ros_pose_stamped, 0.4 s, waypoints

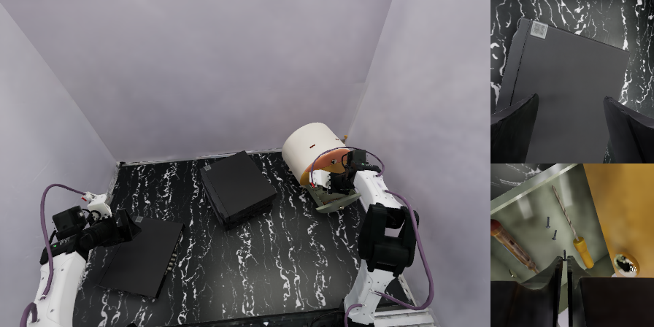R 461 -397 95, 44 29 -85, 90 -13 43, 4. L 315 358 155, 71 -20 -68, -1 -96 27, 74. Camera -48 -33 873, 65 -2 -76, -7 -100 -3
right_pose: {position: {x: 0.4615, y: -0.3970, z: 0.0946}, orientation: {x: 0.700, y: 0.659, z: 0.272, w: 0.048}}
right_gripper: {position: 0.0041}
left_pose: {position: {x: 0.3149, y: 0.3576, z: 0.1554}, orientation: {x: 0.914, y: 0.046, z: 0.382, w: 0.126}}
left_gripper: {position: 0.0742}

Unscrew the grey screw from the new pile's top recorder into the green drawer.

right_pose: {position: {x: 0.4648, y: -0.3919, z: 0.0816}, orientation: {x: 0.699, y: 0.655, z: 0.285, w: 0.026}}
right_gripper: {position: 0.0000}
left_pose: {position: {x: 0.2818, y: 0.4077, z: 0.1201}, orientation: {x: 0.912, y: 0.014, z: 0.382, w: 0.148}}
left_gripper: {position: 0.0800}
